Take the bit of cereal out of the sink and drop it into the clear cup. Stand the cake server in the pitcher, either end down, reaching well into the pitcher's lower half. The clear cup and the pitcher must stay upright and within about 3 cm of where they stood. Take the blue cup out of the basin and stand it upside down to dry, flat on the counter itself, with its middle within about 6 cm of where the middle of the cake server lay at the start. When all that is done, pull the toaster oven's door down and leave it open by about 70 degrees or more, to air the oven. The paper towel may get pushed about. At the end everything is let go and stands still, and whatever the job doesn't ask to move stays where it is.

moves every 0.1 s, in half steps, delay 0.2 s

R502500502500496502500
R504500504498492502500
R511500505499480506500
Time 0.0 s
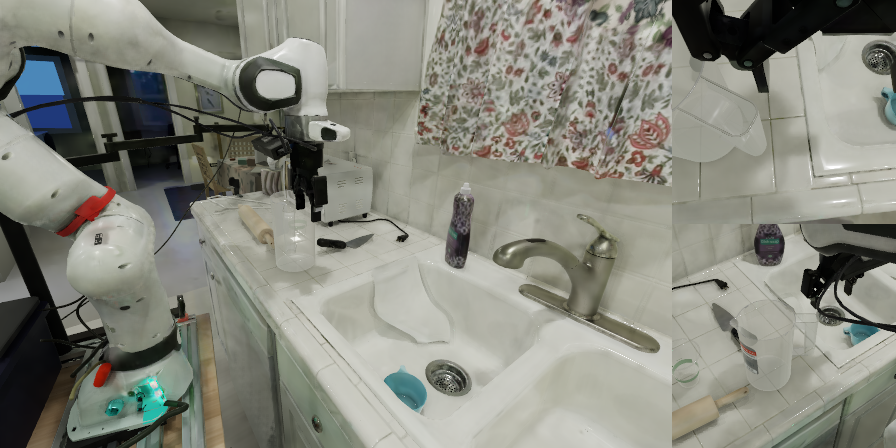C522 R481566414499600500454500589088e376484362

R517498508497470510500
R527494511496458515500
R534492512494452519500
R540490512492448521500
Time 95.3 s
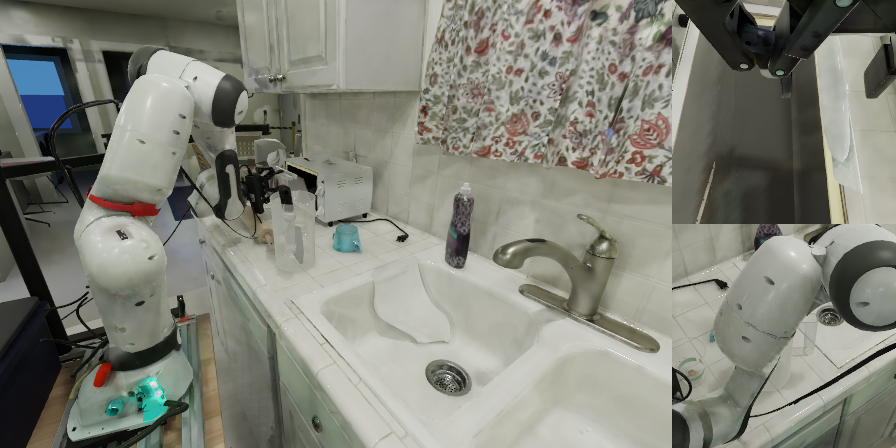C522 R449573543574488566509599508066e425497417

R508494499
R504496500
hold
hold
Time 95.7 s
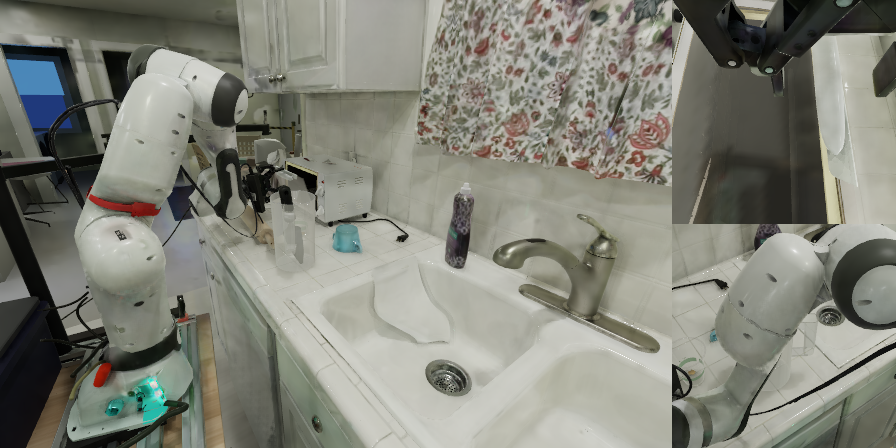C522 R450572543574487566509599509068e426497416

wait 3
R509506507493500507500
R515510512487500513500
R529514523478502523500
R540514532473504529500
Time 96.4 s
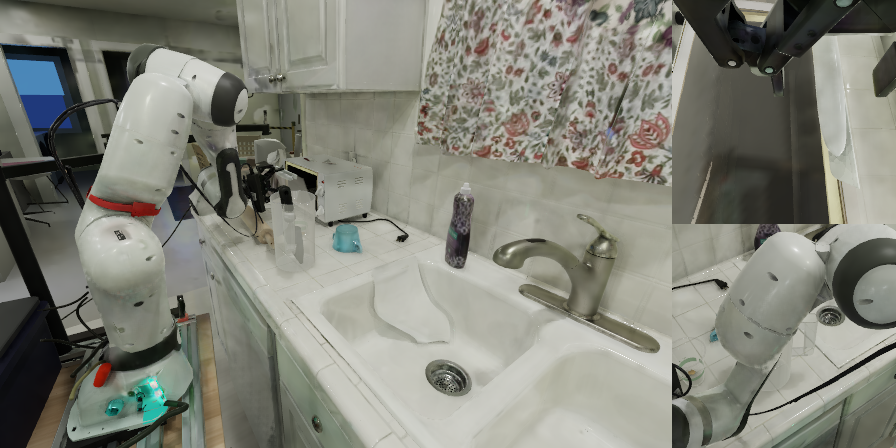C522 R450573544574491567506600506068e426496415

R533510528475504527500
R525508523480502520500
R507522511484502516500
R496536500485502514500
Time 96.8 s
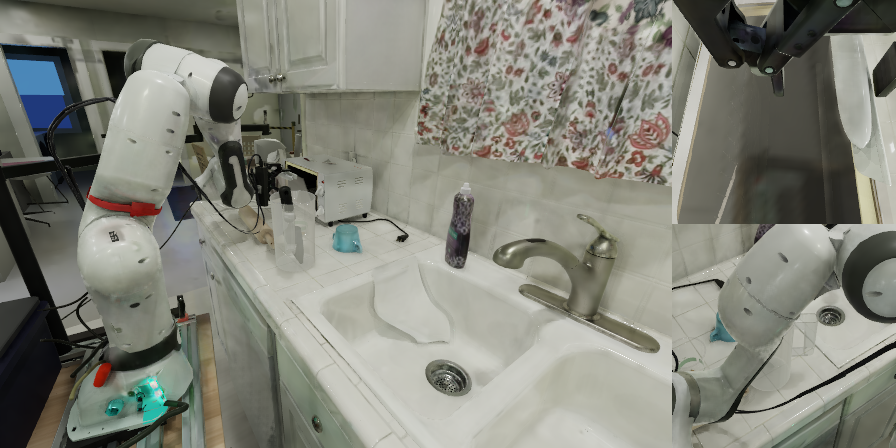C522 R455575547574509567493600494068e427495412

R481540488486504516489
R472538483484504518489
R463542476480502520486
R456558469478500521495
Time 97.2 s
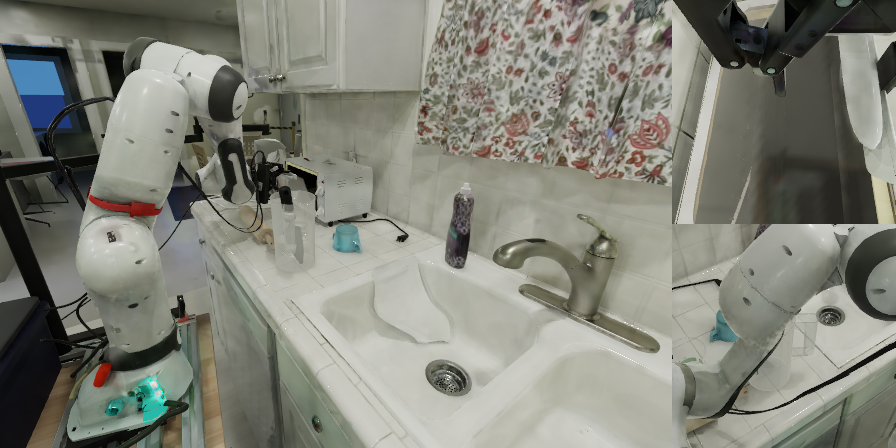C522 R454576547574516565487599490057e426494411

R454560465478500521492
R453564459478500521500
R459564458480500518500
R467556457481502514500
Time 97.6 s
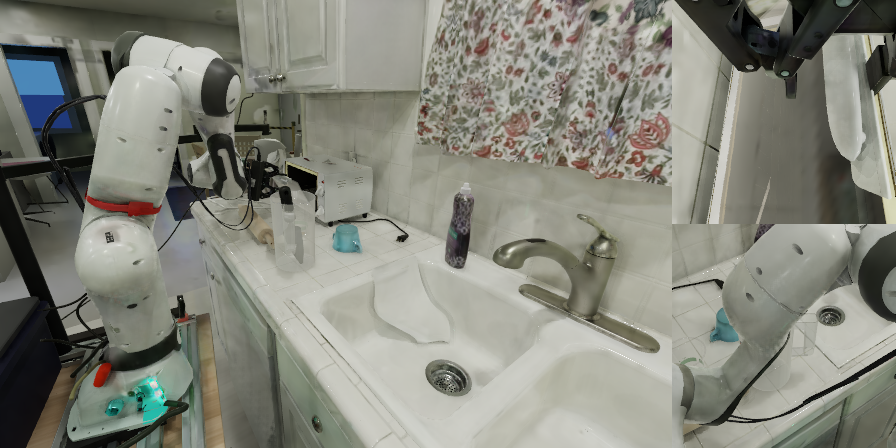C522 R446580544571528564478596483048e424492409

R471542459485502512500
R471532459487502510500
R471516461491502505500
R473502459494504501500
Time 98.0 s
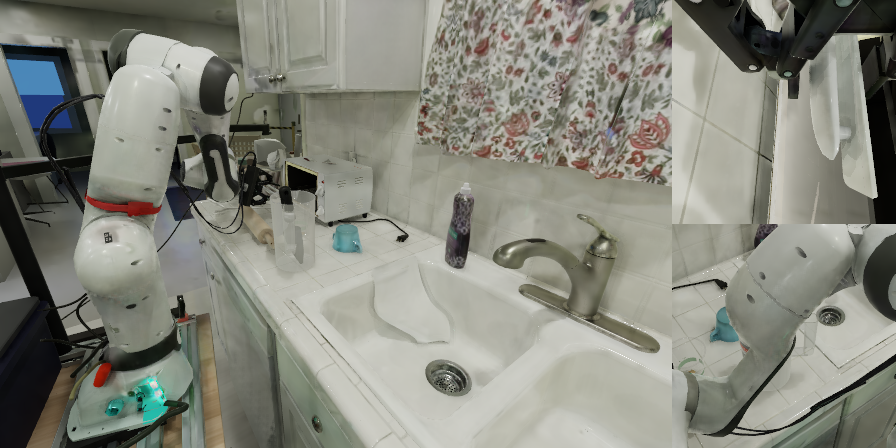C522 R440588540568539562470592475048e423491408

R475488459
R475480457500504496500
R473468453505502489514e427468462
R470460451510504485514e419468459
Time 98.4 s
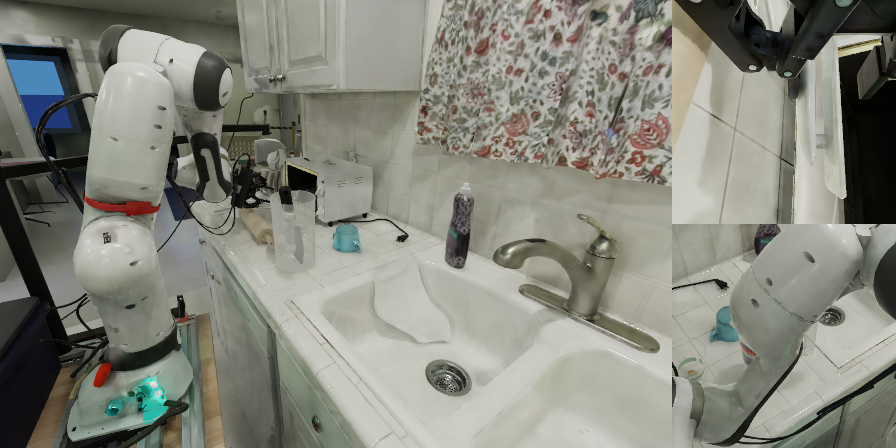C522 R435588536567541561469591473048e419489406

R468442447521504475538
R466428445531506468529
R472426451530506466527
R477430458531504468519
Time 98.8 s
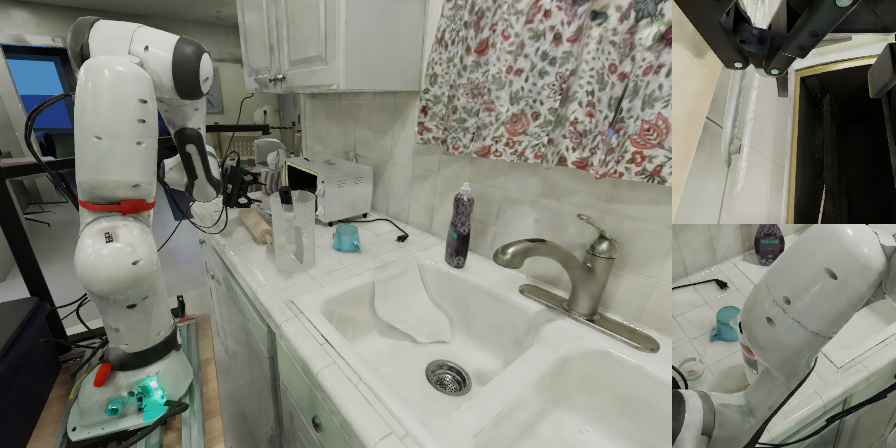C522 R429583530570532564476595478069e411486402

R489448473522502477510
R500466484517502486500
R505480491511500493500
R506486495509500495500
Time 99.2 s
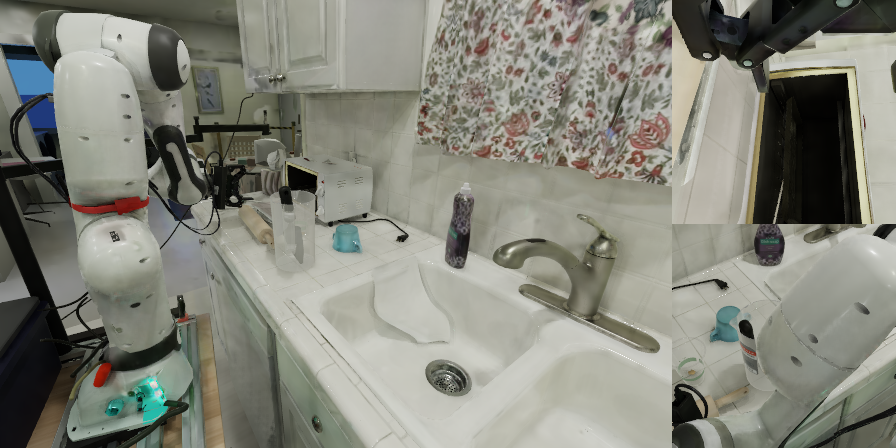C522 R425576526574518565487598487089e404484399

R506488497508500495500
R506488497508502495500
R504492498506502497500
R500496498
